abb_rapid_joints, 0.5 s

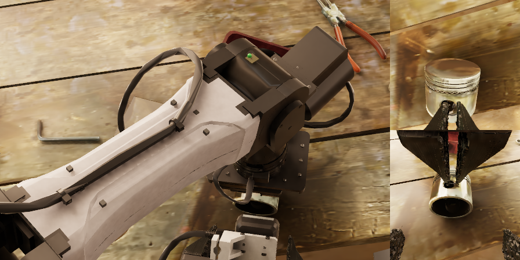R joints 81 119 71 -62 59 112, 189 -35 63, 82 -31 -47, -35 -94 2, 85. L joints -56 128 110 -68 -3 -37, 258 -59 72, 8 -3 -100, -33 -94 0, 10. Camera -2 6 761, 44 0 -90, -17 -98 -8
T_ROB_R: MoveAbsJ [81.4,118.9,71.3,-62.2,59.4,111.9], vmax, fine, tool0;
T_ROB_R: g_MoveTo 85.4;
T_ROB_L: MoveAbsJ [-56.3,127.9,110.1,-68.2,-2.8,-37.5], vmax, fine, tool0;
T_ROB_L: g_MoveTo 9.7;

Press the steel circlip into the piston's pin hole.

T_ROB_R: g_MoveTo 86.4;
T_ROB_L: MoveAbsJ [-56.4,127.5,110.5,-68.8,-2.7,-37.3], vmax, fine, tool0;
T_ROB_L: g_MoveTo 3.6;
